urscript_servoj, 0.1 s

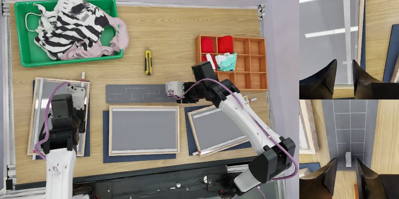R joints 24 121 92 -49 -21 -65, 382 -99 21, 0 40 -92, 100 2 1, 33. L joints 5 85 54 -41 3 10, 278 327 59, 30 -2 -95, -9 -100 0, 26. Camera 304 199 864, 7 -18 -98, -2 -98 18
servoj([0.4234, 2.1199, 1.5981, -0.8534, -0.3623, -1.1386]) # right
rq_move(166) # right
servoj([0.0900, 1.4794, 0.9410, -0.7201, 0.0587, 0.1748]) # left
rq_move(184) # left

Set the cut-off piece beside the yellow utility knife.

rq_move(181) # right
servoj([0.0900, 1.4794, 0.9410, -0.7201, 0.0574, 0.1748]) # left
rq_move(182) # left
